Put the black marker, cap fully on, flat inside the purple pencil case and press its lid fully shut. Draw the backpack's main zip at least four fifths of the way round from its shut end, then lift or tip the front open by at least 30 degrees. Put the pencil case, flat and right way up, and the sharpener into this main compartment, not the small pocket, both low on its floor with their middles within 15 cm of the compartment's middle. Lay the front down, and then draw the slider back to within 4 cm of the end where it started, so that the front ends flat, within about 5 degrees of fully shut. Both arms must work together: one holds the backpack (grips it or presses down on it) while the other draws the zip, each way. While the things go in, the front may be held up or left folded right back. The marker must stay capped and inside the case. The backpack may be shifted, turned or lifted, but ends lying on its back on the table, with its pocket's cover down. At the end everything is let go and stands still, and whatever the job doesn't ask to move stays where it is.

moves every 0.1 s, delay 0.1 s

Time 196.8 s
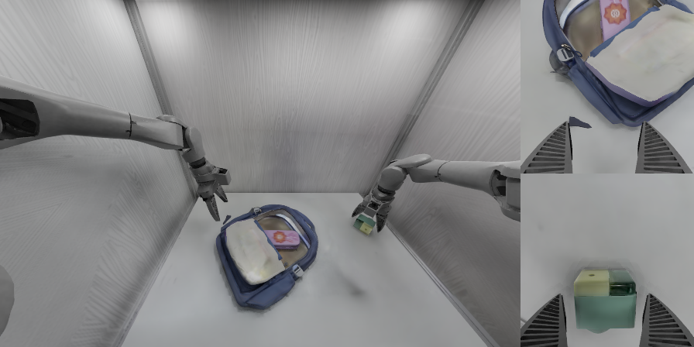C533 R636659373510599508438500578110e619547291 L455624365518598502488504401098e406496301 E500533

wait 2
R500500500500500500495
R500500500500499500495
R500500500500500500490
R499500499500500500490
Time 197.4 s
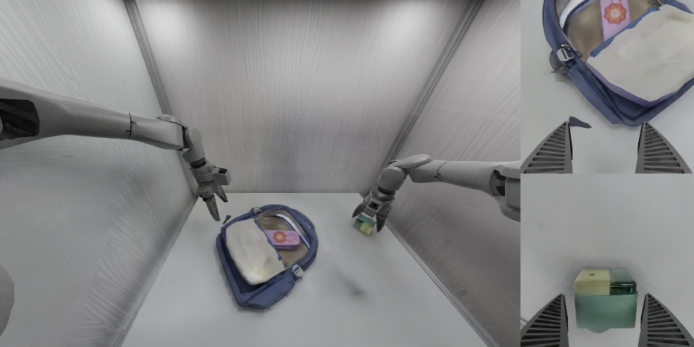C533 R636659373510599508438500578102e619547291 L455624365518598502488504401098e406496301 E500533

R499500499500500500490
R501499500500500500490
R501499501500500500490
R500499501500500500490
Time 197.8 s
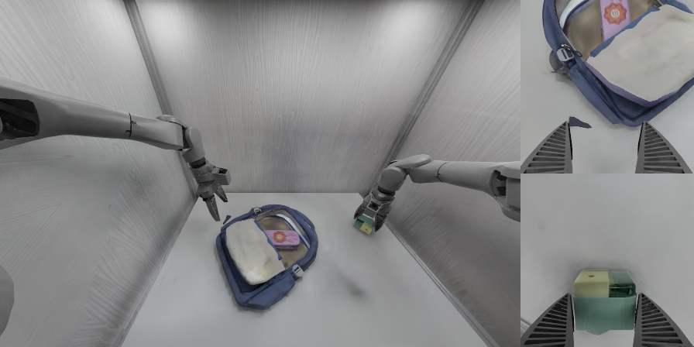C533 R636659373510599508438500578088e620547291 L455624365518598502488504401098e406496301 E500533

R498500500500500500490
R498500500500500500495
R499500501500500501495
R500500501500500501495
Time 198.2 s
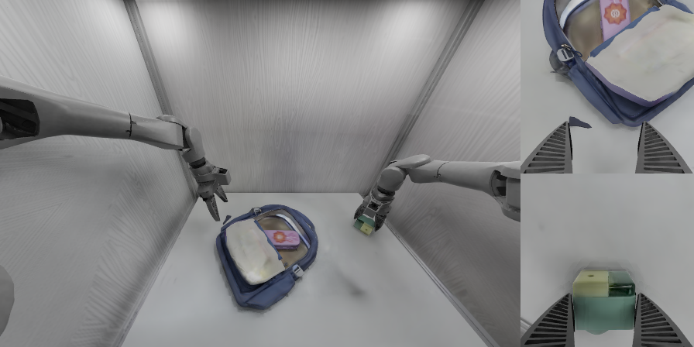C533 R636659373510599507438501578087e619547291 L455624365518598502488504401098e406496301 E500533

R499500501500500500505
hold
hold
hold
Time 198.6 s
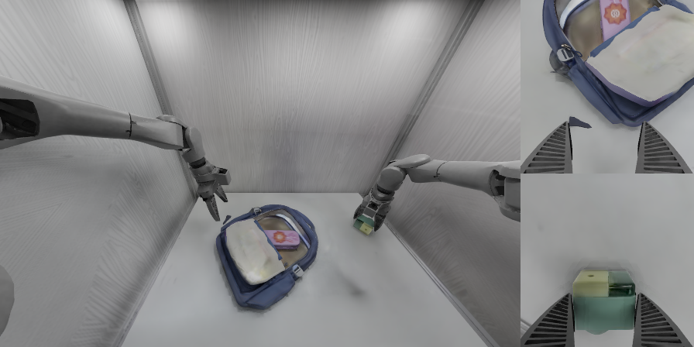C533 R635659373510599507437500578087e619547292 L455624365518598502488504401098e406496301 E500533

hold
hold
hold
R500487500
R500475500
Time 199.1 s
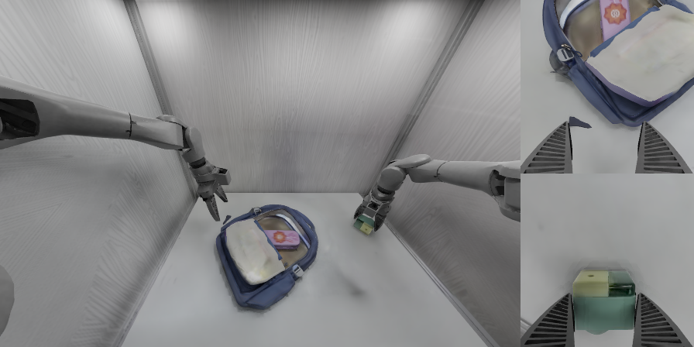C533 R636658372510599506438502578087e620546291 L455624365518598502488504401098e406496301 E500533

R484464507503495501500
R468460512505490501500
R464457514505489500500
R464457514505489500500
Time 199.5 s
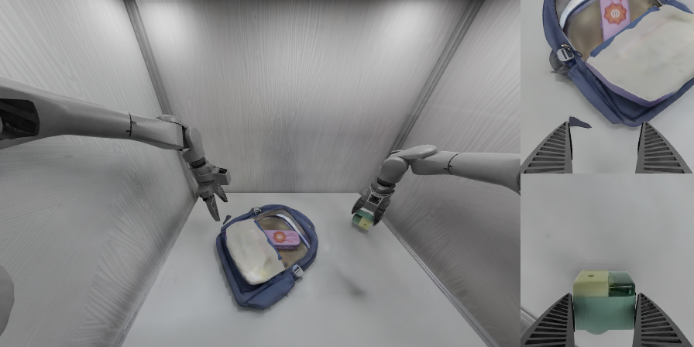C533 R625644374508599510430498571087e624540287 L455624365518598502488504401098e406496301 E500533

R463457515505488500500
R463458514505488500500
R463458513505488501500
R462459512504488501500
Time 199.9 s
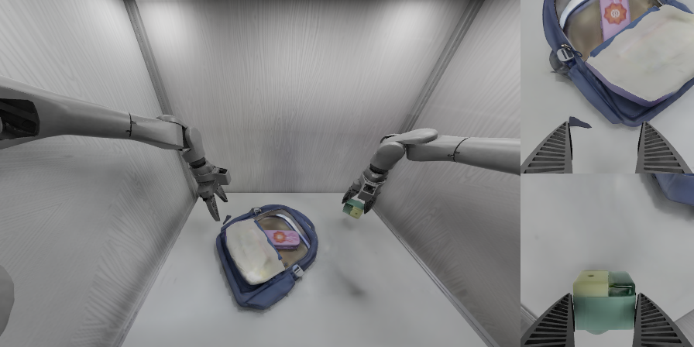C533 R611629378505598517419494559087e625535286 L455624365518598502488504401098e406496301 E500533

R461459512504488500500e498479506
R459458512504487500500e497477507
R458453515505487501500
R459456513505487501500
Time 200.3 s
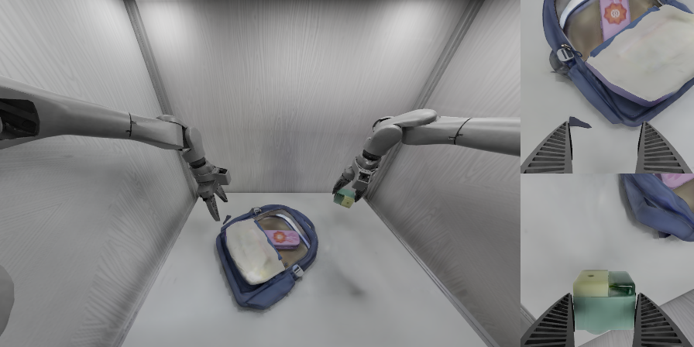C533 R596614382501598522411491545087e624529288 L455624365518598502488504401098e406496301 E500533

R475474508503492500500
R491489503501497500500
R498496501
R499497501
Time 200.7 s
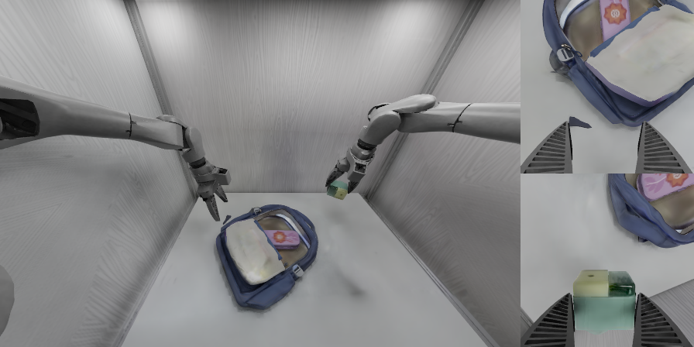C533 R590608383499597524409490539087e623526290 L455624365518598502488504401098e406496301 E500533

R499497501
R499497501
R499498501
hold
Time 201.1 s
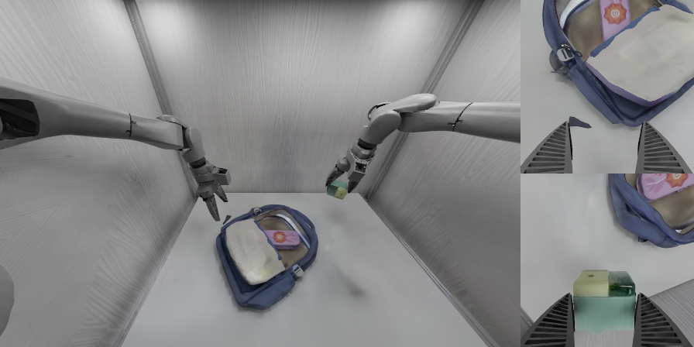C533 R589608383499597524408490539087e623526291 L455624365518598502488504401098e406496301 E500533

hold
R493501502500499499500e498500503
R475508504499496498500e490500514
R451520505497491497500e480501528
R428531502495488496500e468504539
